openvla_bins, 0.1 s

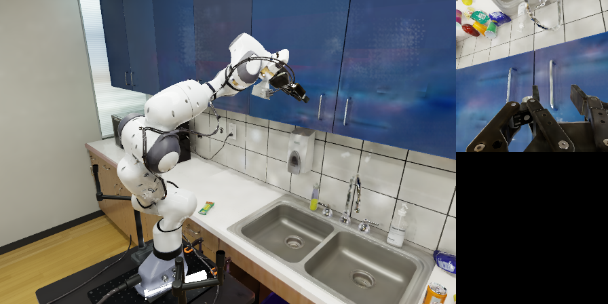R 291 -206 1077, 77 51 39, -28 -29 92, 46. Camera 1081, 0 -94 -35

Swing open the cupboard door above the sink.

132 128 127 129 128 127 136
